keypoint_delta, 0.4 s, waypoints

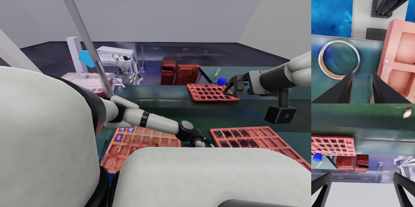R 305 195 255, 0 82 57, -100 2 -3, 89. L 194 532 112, 1 97 -26, -100 -1 -8, 27. Base. Camera 598, 0 71 70, 100 -1 0

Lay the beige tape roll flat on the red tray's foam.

R500500500504500500495500500 L503512494506501500497500500 B500500500
